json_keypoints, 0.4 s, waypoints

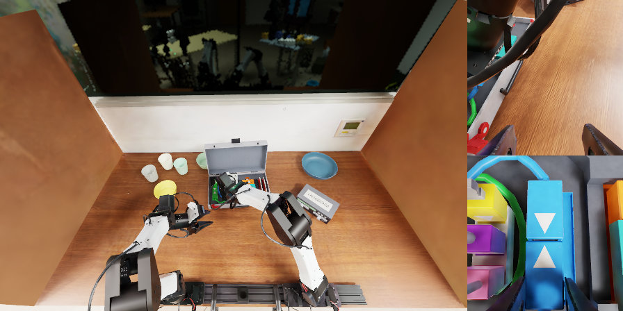R 421 48 57, 57 3 -82, 8 -100 1, 24. L 247 144 137, 29 -87 -41, -95 -31 -1, 45. Camera -75 20 878, 68 2 -74, 1 -100 -2
{"right": {"points": [353.2, 43.8, 155.7, 419.4, 69.4, 56.6, 422.7, 25.8, 57.1]}, "left": {"points": [212.6, 247.6, 185.9, 216.1, 133.7, 136.3, 277.7, 153.7, 137.0]}}

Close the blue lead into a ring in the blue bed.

{"right": {"points": [354.0, 34.9, 145.3, 419.4, 49.5, 45.2, 421.0, 29.6, 45.4]}, "left": {"points": [212.6, 247.6, 185.8, 216.2, 133.7, 136.3, 277.6, 153.6, 136.9]}}
